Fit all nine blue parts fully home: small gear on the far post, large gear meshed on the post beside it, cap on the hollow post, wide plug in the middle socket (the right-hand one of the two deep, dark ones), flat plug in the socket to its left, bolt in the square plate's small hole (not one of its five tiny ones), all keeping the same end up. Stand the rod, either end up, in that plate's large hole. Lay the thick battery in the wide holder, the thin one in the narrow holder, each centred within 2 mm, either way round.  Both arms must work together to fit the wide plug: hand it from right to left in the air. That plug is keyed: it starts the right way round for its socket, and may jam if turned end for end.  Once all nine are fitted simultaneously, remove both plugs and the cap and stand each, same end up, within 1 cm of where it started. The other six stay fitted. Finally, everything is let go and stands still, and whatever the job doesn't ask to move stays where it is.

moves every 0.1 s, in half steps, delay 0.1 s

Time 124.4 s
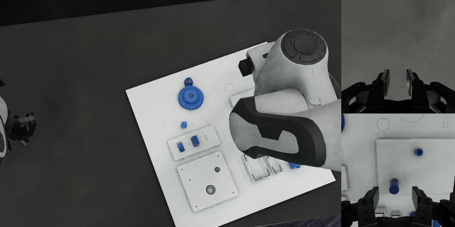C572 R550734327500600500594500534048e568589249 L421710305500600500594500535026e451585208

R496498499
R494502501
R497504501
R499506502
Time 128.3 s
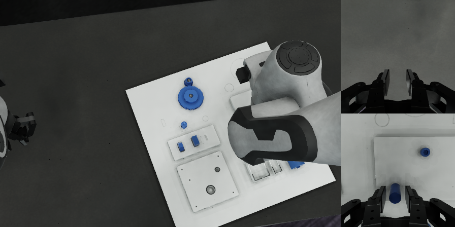C572 R550743327500600500594500534022e567592256 L421710305500600500594500535026e451585208

R498498499500500500485
R498498499500500500485
R498498499500500500485
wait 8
R500494500
R500488500
R500484500
R500478500
R500474500
R500468500
R500466500
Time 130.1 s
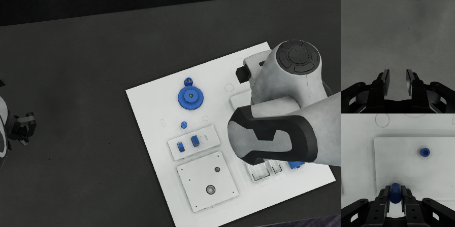C572 R550742327500600500594500534015e567592256 L421710305500600500594500535026e451585208

R498466499
R499466497
R499468497
R499468497
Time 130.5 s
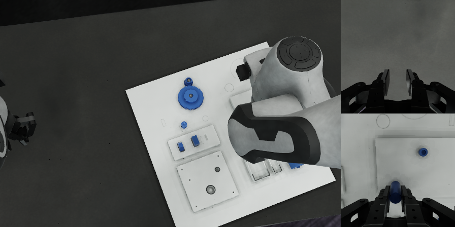C572 R550739327500600500594500535015e568591253 L421710305500600500594500535026e451585208

R501468496
R485466468494500498490
R467462445491500496490
R462464438491500496490
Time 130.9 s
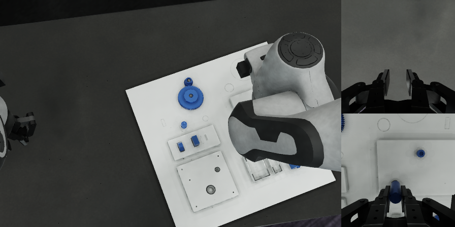C572 R549736327501600500594499535015e568590250 L421710305500600500594500535026e451585208

R454470424492500494490
R454478414490500493490
R453486404488500492490
R471490425492500494490
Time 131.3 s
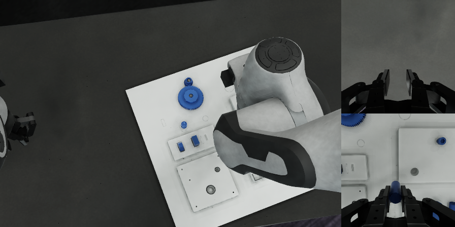C572 R541733318503600495594498535015e567588244 L421710305500600500594500535026e451585208

R469492427493500493490
R469492424491500492490
R461492414489500491490
R470490430493500493490
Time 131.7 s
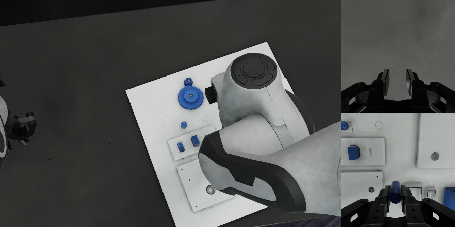C572 R534733309507599491594497535015e565587241 L421710305500600500594500535026e451585208

R470490430493500493490
R475490433492500494490
R475490433492502494490
R476490438493502496490
